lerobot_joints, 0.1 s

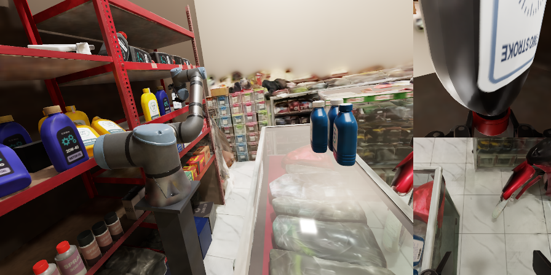R joints -72 -54 -113 -76 81 15, 381 -453 255, 47 -2 -88, 1 -100 2, 88. L joints 98 9 -58 32 64 8, 899 763 208, 80 55 25, -57 82 1, 39. Camera -464 40 178, 89 36 -27, 32 -93 -16
{"right_j1.pos": -72.1, "right_j2.pos": -54.4, "right_j3.pos": -112.6, "right_j4.pos": -76.4, "right_j5.pos": 80.7, "right_j6.pos": 14.9, "right_grip.pos": 100, "left_j1.pos": 97.5, "left_j2.pos": 9.1, "left_j3.pos": -57.6, "left_j4.pos": 32.0, "left_j5.pos": 64.0, "left_j6.pos": 7.6, "left_grip.pos": 44}

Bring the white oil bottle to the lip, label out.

{"right_j1.pos": -72.1, "right_j2.pos": -54.4, "right_j3.pos": -112.6, "right_j4.pos": -76.4, "right_j5.pos": 80.7, "right_j6.pos": 14.9, "right_grip.pos": 100, "left_j1.pos": 97.5, "left_j2.pos": 8.7, "left_j3.pos": -57.4, "left_j4.pos": 31.8, "left_j5.pos": 63.7, "left_j6.pos": 7.7, "left_grip.pos": 0}
